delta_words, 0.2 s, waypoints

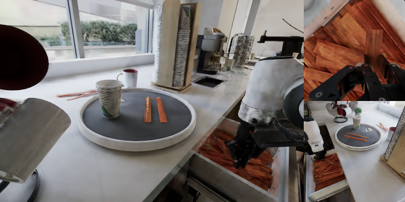R 309 378 365, 0 100 -3, -99 -1 -11, 21. Camera 498, 2 40 91, 100 -4 0

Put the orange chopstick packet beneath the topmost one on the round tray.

R right 12 up 22 near 10 cw 8 tipright 1 close 21
